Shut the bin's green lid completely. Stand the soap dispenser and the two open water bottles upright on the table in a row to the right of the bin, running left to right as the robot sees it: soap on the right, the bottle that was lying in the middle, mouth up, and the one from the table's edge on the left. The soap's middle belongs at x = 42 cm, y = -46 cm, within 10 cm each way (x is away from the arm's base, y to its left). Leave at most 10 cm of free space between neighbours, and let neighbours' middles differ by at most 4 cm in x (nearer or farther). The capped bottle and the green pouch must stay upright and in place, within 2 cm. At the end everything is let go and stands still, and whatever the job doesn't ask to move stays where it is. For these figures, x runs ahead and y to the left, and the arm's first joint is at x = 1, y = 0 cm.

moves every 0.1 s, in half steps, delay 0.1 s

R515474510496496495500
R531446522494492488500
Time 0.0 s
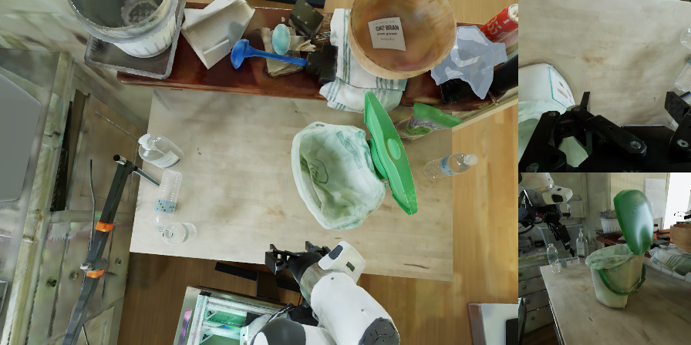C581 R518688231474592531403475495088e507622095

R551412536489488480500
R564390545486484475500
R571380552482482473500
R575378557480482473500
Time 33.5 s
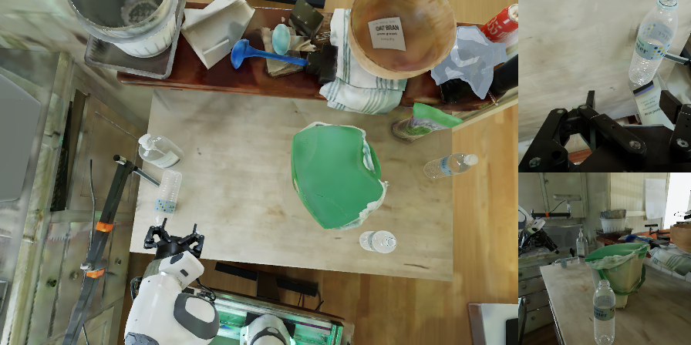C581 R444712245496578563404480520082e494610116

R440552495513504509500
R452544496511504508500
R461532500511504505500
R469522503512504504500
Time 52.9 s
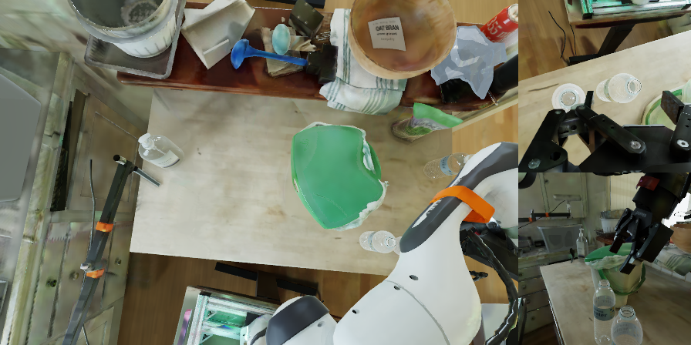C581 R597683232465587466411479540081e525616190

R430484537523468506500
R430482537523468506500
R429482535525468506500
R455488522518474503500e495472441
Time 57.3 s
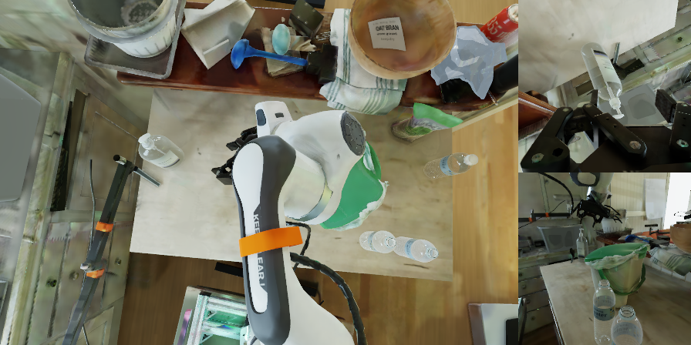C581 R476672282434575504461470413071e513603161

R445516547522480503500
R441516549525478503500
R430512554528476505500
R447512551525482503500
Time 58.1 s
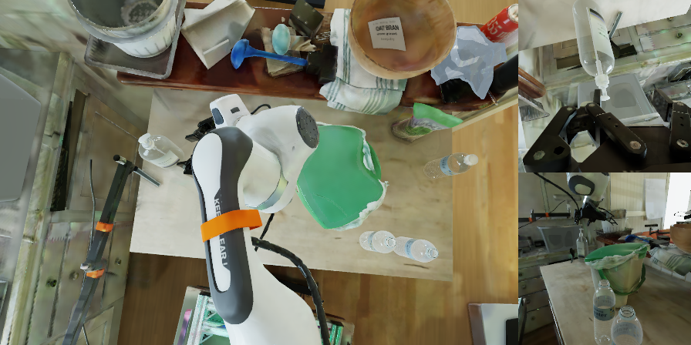C581 R454673286426568504481484403066e508604166

R450512553522484501500
R463512552520486499500
R470512550518488498500
R477512547517490500500
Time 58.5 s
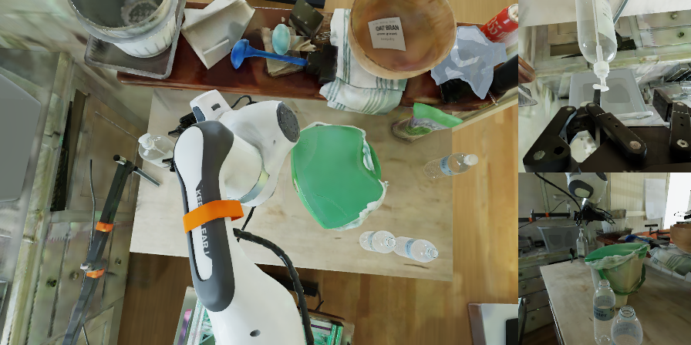C581 R445673288424565503488490401066e505605169

R482512543516492499500
R485512543514492498500
R486512541514492498500
R486510541514492498500
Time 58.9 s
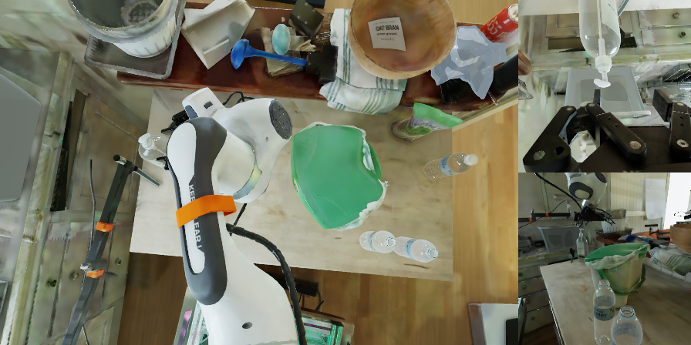C581 R441673290423564502492494401066e503606171

R484512540514492498500
R490512539512494496500
R495512538511496498500
R501512537510496497500
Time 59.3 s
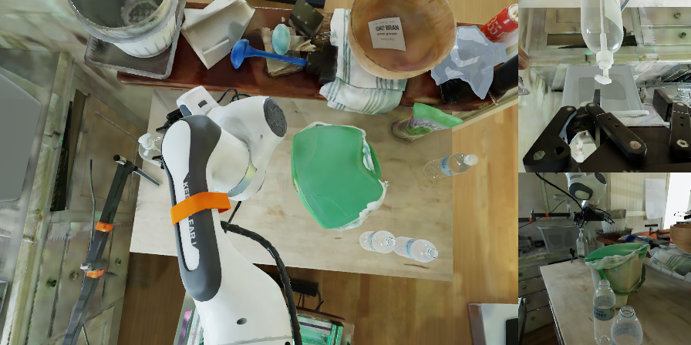C581 R439673290423563502494496400066e502606172

R504512537510498497500
R505512535510498497500
R505512535510498497500
R505512531507498497500
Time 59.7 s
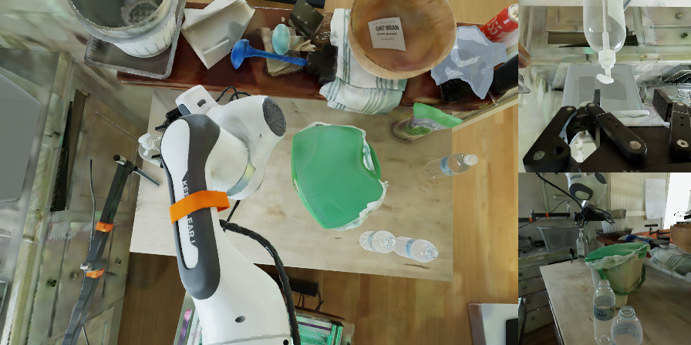C581 R438673291423563503494497400066e502606173

R506510523
R504504515
R504500505
R501496498
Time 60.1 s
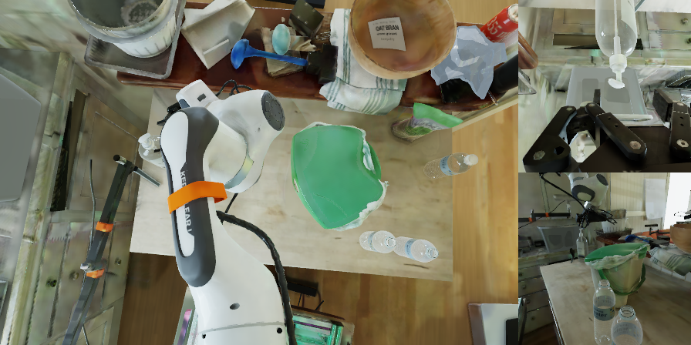C581 R439675295423564504495500400066e500607176

R500494493
R501494491
R501496491
R500496490
R500496490
R500496490
R501496491
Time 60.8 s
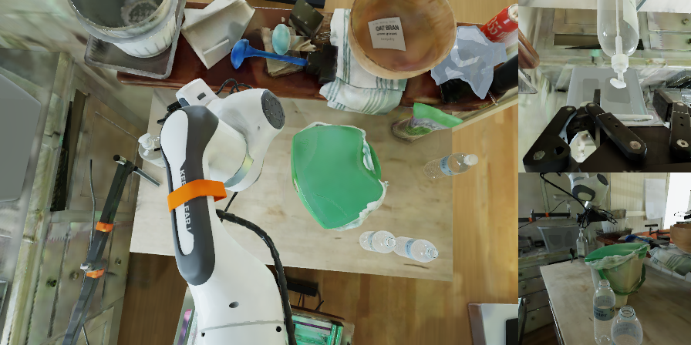C581 R439675296423564504495500400066e500608176

R502496494
R502498494
R501500496
R501502496
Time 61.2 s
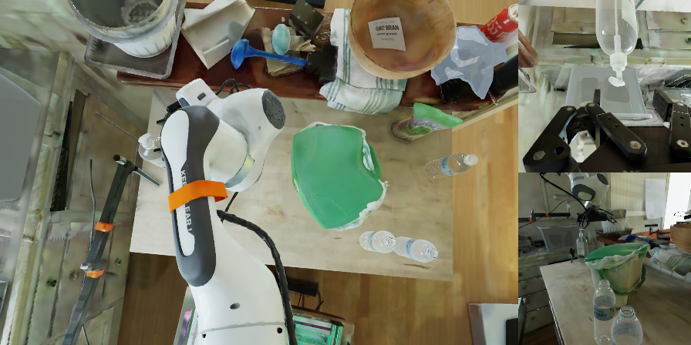C581 R439674295423564504496500400066e500607176

R501502496
R500502497
hold
hold
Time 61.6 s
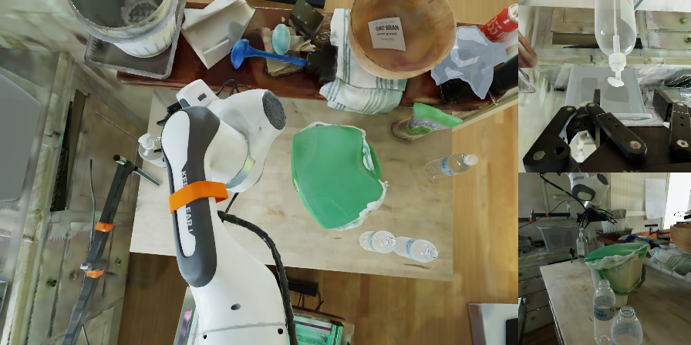C581 R439675295423564503495500400066e500607176

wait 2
R483522503
R465542505
R450560509
R441574517
R441580522505500496500
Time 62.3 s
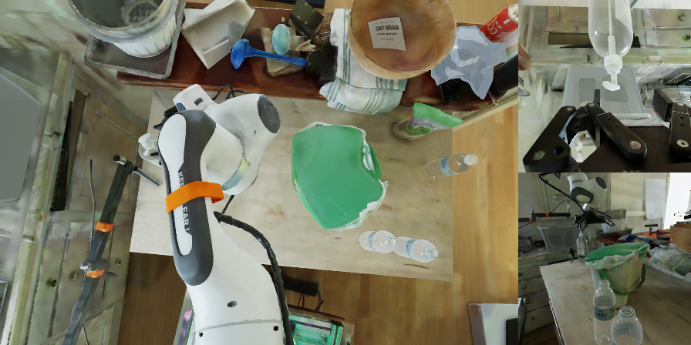C581 R435678293422563502495498400066e499608176

R444582524505500496500
R454570524505500496500
R462558522507500497500
R474544523507500497500
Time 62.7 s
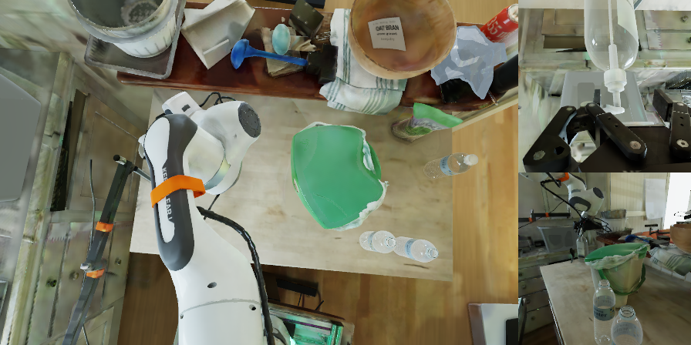C581 R427688293423563501496497400066e495609179

R479534522507500497500
R485526521507500497500
R488522521507500497500
R488518521507500497500
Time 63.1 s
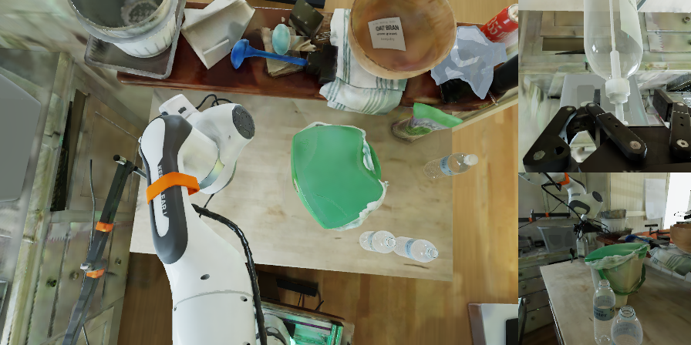C581 R425692294423563501496497400066e493610181

R491516520507500497500
R491516520507500497460
R491516520507502497460
R491516520507502497460
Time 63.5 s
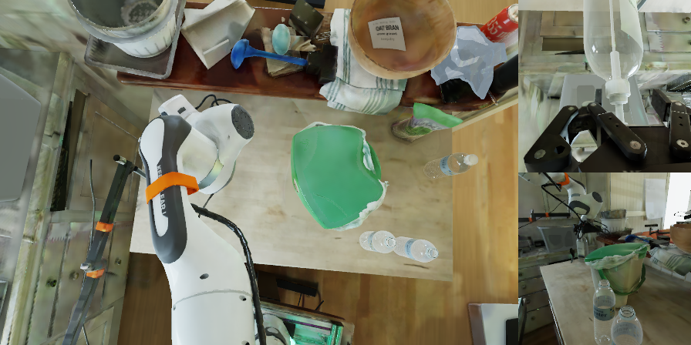C581 R425692294423563502496497400058e493611181

R493514517507500497460
R494510513504500498460
R498502510503500500468
R500502507501500498471
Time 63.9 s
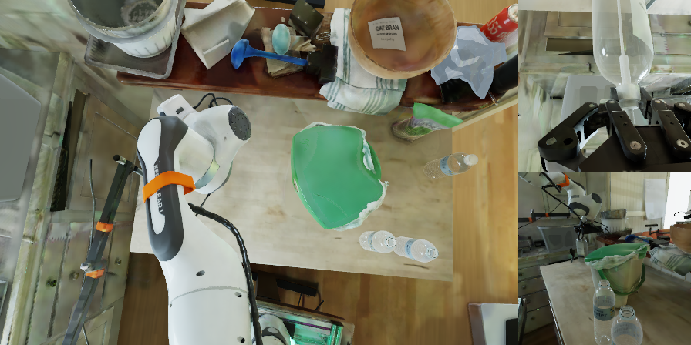C581 R424693295423564503495499400029e492611182

R501502506501500498471
R502502504500500500471
hold
hold
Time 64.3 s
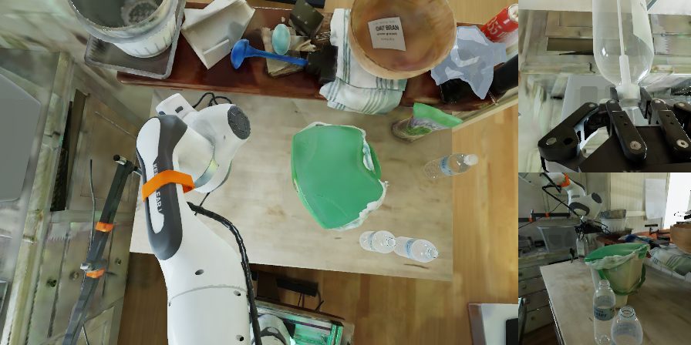C581 R423693296423564504495500400029e492611182

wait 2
R502490501
R502478501
R503446500
R501414498
R503420495
R506436485
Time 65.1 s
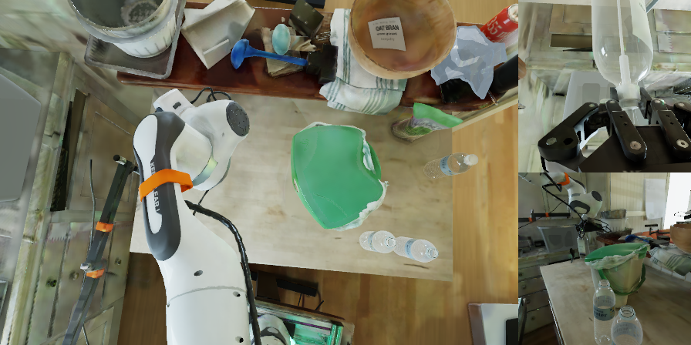C581 R423689299423564506495502400029e492611182

R509458477494498498490
R510472472491498499490
R510478472491498499490
R508478471491498499490
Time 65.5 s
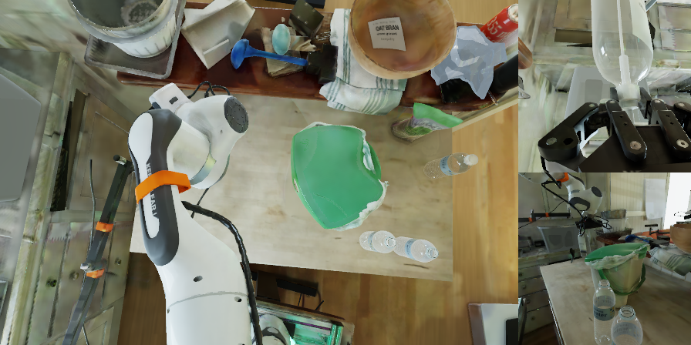C581 R422685299423564506495504400029e492611181

R507478476493498500490
R505480482
R504490488
R502498494
